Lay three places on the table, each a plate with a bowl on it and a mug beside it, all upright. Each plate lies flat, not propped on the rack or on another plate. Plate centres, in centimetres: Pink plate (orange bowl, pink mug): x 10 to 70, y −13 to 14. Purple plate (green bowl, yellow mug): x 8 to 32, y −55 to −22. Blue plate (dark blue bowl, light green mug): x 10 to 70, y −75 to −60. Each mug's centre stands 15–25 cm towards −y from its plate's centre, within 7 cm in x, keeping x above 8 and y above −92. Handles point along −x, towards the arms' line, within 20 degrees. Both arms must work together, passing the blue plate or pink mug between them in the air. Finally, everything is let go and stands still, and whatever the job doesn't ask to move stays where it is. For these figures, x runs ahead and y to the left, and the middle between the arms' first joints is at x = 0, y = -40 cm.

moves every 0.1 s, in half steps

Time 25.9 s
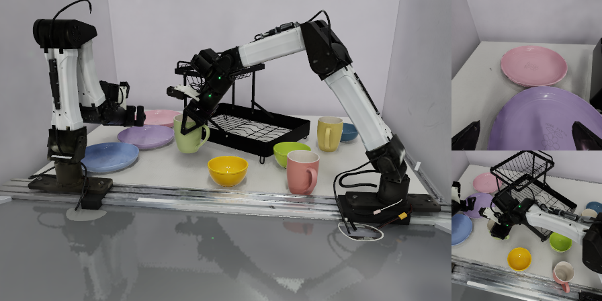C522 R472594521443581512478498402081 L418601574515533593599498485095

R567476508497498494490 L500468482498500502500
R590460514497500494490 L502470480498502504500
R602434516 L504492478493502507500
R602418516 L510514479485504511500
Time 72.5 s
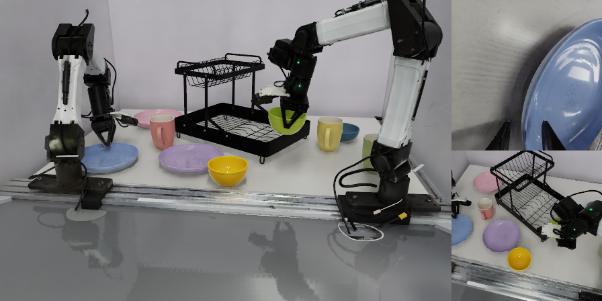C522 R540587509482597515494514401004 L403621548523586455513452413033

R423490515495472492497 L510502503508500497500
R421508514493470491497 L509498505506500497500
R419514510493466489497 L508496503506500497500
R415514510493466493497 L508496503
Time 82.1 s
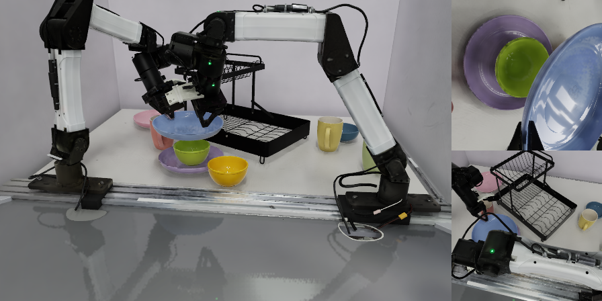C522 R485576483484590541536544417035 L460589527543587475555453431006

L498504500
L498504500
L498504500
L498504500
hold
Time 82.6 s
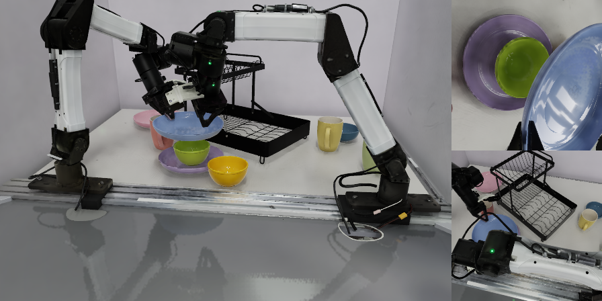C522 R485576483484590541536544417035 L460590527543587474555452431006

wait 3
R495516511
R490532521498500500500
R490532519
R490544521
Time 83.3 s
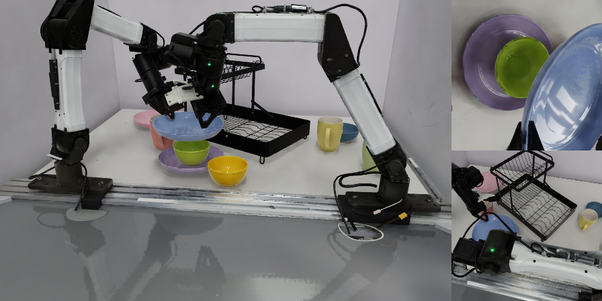C522 R485576484483590540535543417035 L460590527543587474555452431006

R490548521
R490552519
R488548519
R490544517
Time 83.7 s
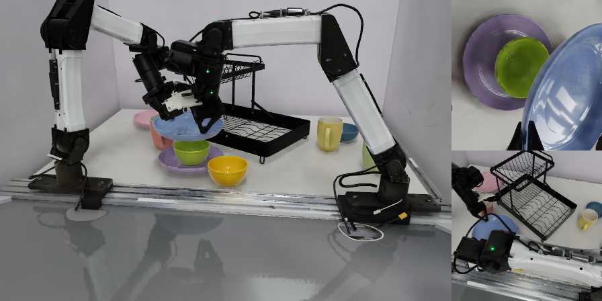C522 R484581486483590540535543417035 L460590527543587474555452431006

R489540515
R493538513
R493536513
R495538515
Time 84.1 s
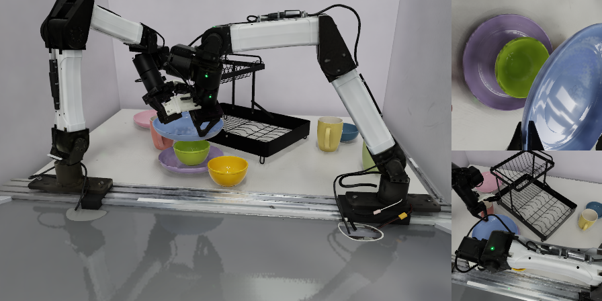C522 R483584487483590540535543417035 L460590527543587474555452431006

R495536513
R497532510
R499528508
R501524506
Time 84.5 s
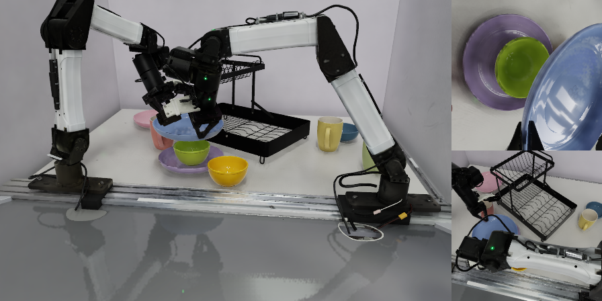C522 R482585488483590540535543417035 L460590527543587474555452431006

R501524506
R501520506
R498512504
R500506502500500500491
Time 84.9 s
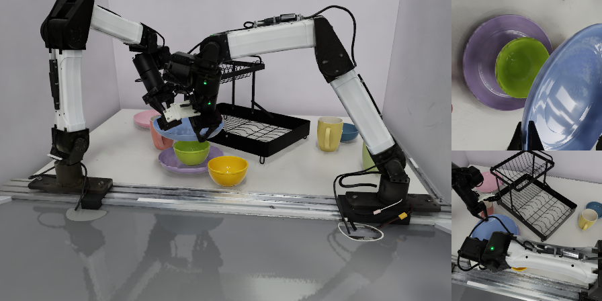C522 R483588489484590540536543417035 L460590527543587474555452431006

R500500500500500500491
R500500500500500500494
hold
hold
hold
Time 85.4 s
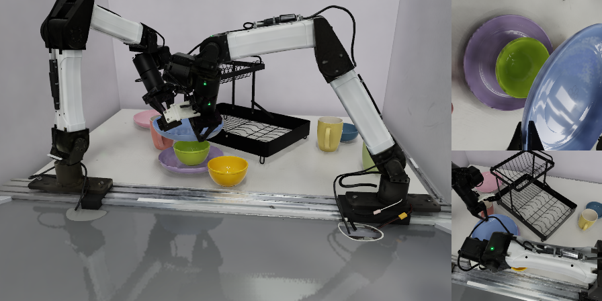C522 R482588489484590540536543417027 L460590527543587475555453431006

R500498500500500500473
R500498500500500500473
R500498500500500500487
hold
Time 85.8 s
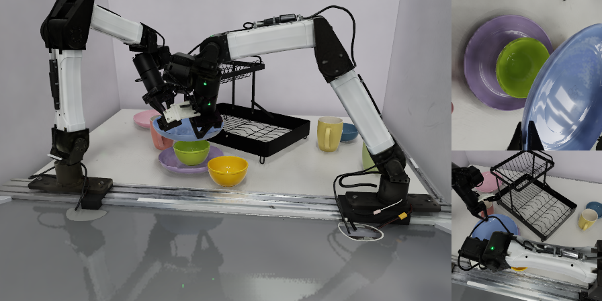C522 R483588489484591539536543417002 L460590527543587475555453431006

hold
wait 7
R500498500500498500504 L500500500500502498517
L500500500500502498517
L500500500500502498513
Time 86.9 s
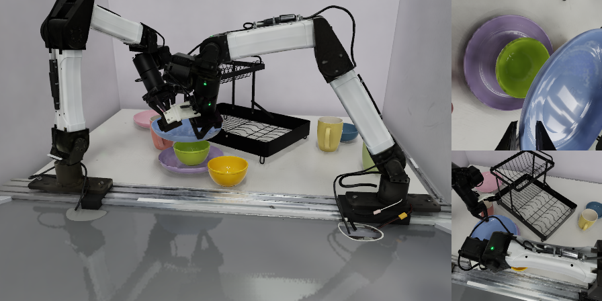C522 R483589489484591539537542417002 L460590527543587475555453432021

R498496500
R500494502 L490480503
R500494502 L481460510
R500496502 L467436517
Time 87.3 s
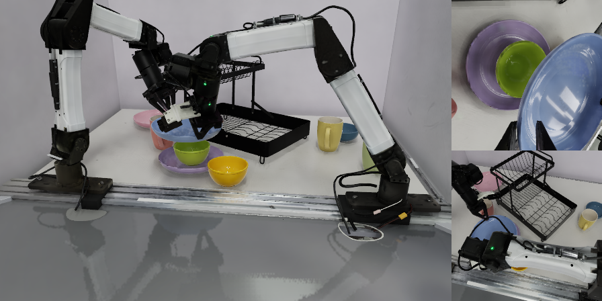C522 R483589489484591539538542417002 L460586529544586476553453430022

R500496502 L456426518
R500496502 L460450504494500505500
R500496502 L462472498495504507500
R498496502 L463490495497508506500
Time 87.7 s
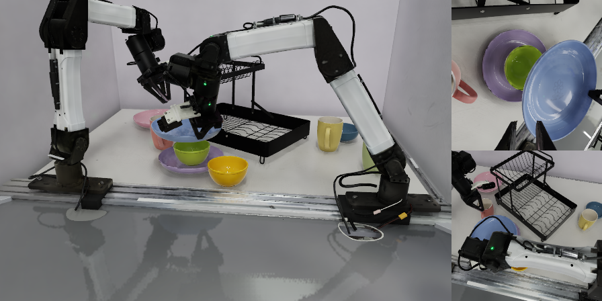C522 R483589489484591539538542417002 L456577533545586478553454429022

R522496502500516502500 L458496518508514503500
R544498502500528502500 L452502541518518502500
R573500503498544502500 L445518555528526503500
R593490505500552502500 L442528566537534505500
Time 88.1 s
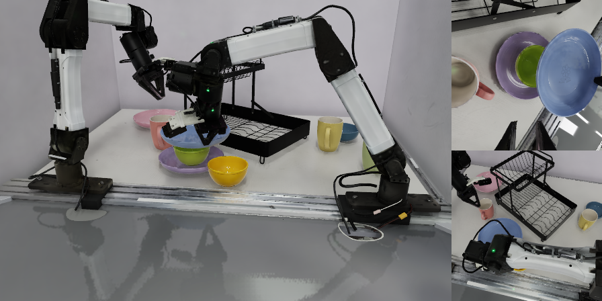C522 R488593488491592538530539413002 L451576539546587481546459422022

R601472508505558508500 L439536572541538508512
R606466512507562507500 L439538580547540508512
R582470512509548507500 L454530563537530509507
R584480512508550503500 L454532565537532509500
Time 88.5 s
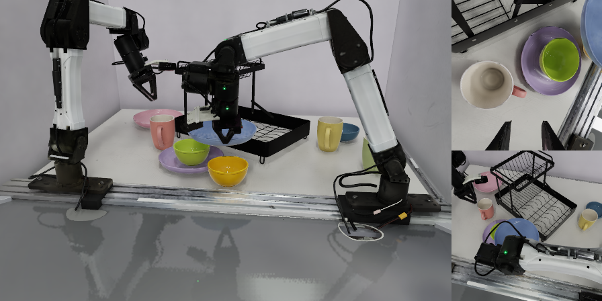C522 R500591487498592539507539408002 L444580548543590490533474409033

R591490511508552501500 L452536567537532511500
R581492510506542499500 L457532556531526511500
R590488512506546499500 L450536563533526513500
R594484513508548501500 L448538567538528514500
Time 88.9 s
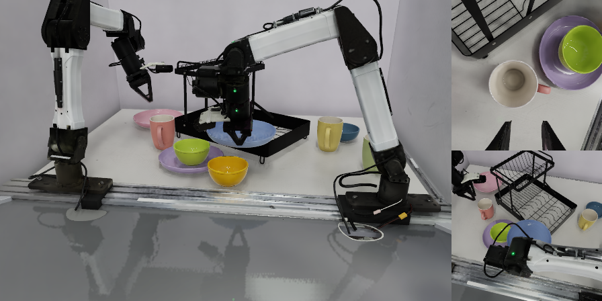C522 R509592487505592539492539408002 L440583555541591497523487404033

R579486510508540499500 L453536557529524513500
R589488510508544499500 L448544561532524517500
R591492509508548499500 L446550563532526519500
R585494510508540497500 L451544553528522517500
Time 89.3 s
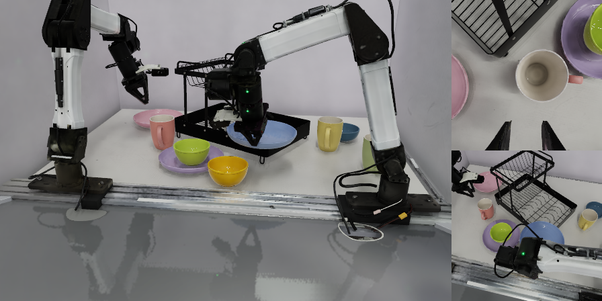C522 R520593487512592538471540413002 L434587565538592508510505401033

R587496510508544497500 L445546559528522519500
R585502508508546497500 L442548564530524521500
R581504504506540495500 L449544555528522521500
R579510505503542494500 L444548562528520523500
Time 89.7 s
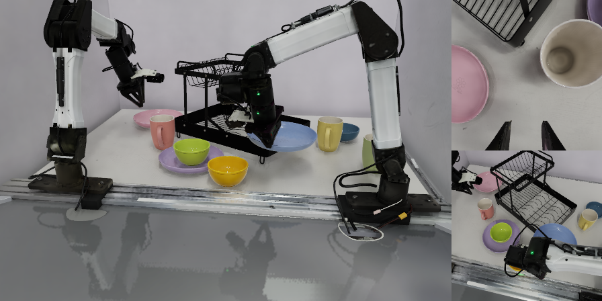C522 R529595488518591536455541421002 L428592573534593517498519402033

R577516503504542496500 L444548568531520525500
R574518499501540494500 L446544565528518523500
R575532505499542494500 L449552573531518525500
R569542511500544498500 L453554577533520529500
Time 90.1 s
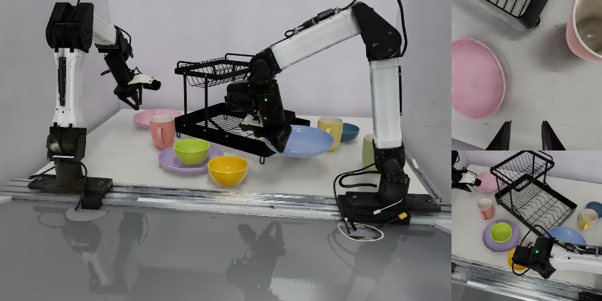C522 R536598489525591534444542429002 L423596582530592525488530405033

R561542510498538498500 L462548566529516525500
R554548517498532498500 L474554569527516528500
R538548518500526500500 L484554568525514528500
R534546519500520498500 L490550561523512526500
